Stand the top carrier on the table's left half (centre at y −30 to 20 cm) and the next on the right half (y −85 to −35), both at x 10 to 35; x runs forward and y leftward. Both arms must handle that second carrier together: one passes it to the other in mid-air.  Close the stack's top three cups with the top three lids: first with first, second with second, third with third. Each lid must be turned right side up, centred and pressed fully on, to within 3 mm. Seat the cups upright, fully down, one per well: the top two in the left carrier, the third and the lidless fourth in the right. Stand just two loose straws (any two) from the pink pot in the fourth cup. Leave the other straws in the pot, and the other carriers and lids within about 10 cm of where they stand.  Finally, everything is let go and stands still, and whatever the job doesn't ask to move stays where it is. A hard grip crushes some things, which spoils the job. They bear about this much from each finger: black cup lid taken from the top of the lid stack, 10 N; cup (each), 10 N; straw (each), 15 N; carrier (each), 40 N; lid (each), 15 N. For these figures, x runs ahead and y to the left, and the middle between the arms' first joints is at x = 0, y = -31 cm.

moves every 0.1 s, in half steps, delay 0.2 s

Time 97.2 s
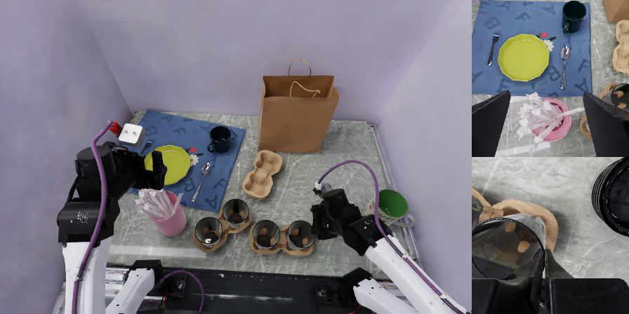C557 R561708320478586546597514521004 L442645345521544587597499476086

R498502500500500500516
R498502500500500500516
R500502500498500500513
hold
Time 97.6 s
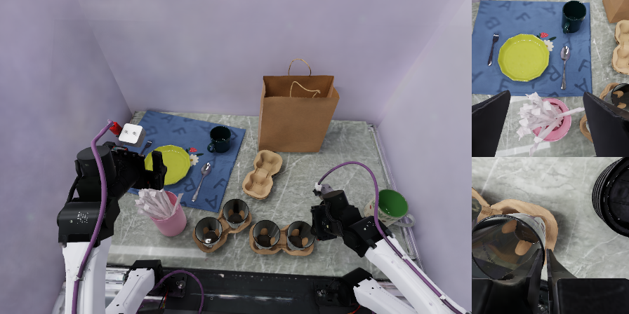C557 R561708320478586546597514521013 L442645345521544587597499476086

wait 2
R503494490494500496500
R508486479490500495500
R509458483492498495500
R505430490494498496500
R511426517489502493500
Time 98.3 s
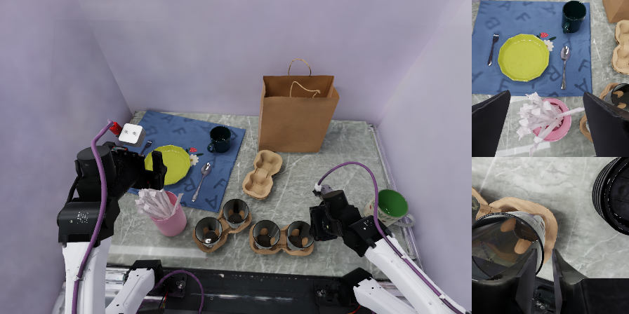C557 R561708318479587544597513521020 L442645345521544587597499476086

R523442532479508488500
R536478543466516481500
R540500545458516475500
R538512551460516477500
